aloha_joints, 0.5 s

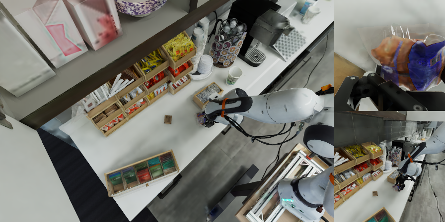R joints 10 29 -4 -125 61 165 -94, 585 49 4, 25 23 -94, -67 74 0, 81. Camera 390 517 1037, 33 -29 -90, -65 -76 0
[0.180, 0.514, -0.067, -2.188, 1.067, 2.883, -1.638, 0.92]

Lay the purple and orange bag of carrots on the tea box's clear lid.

[0.254, 0.376, -0.143, -2.268, 0.932, 2.825, -1.484, 0.92]
